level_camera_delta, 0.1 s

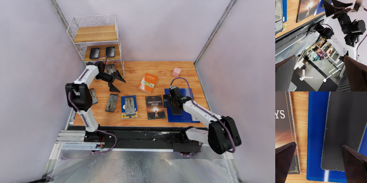R 259 814 354, 2 87 49, 100 -3 2, 83. L -125 655 434, 84 54 -9, 52 -75 41, 83. Camera 864, -1 86 51, 100 1 0

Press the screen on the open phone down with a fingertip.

R503509501502503499501 L500500500500500500501
